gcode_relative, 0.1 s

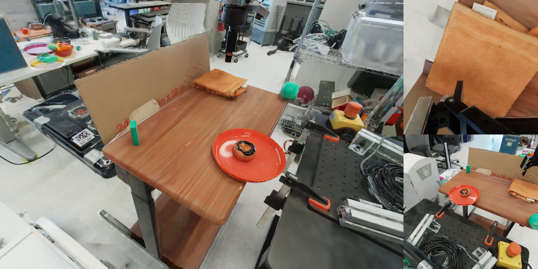R 700 -176 118, -2 0 -100, -49 87 1, 87. Camera 374 491 366, 40 -65 -65, -82 -57 7

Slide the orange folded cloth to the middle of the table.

G91 G1 X0.3 Y-0.6 Z-14.8 A0.0 B0.0 C0.0 S87.3
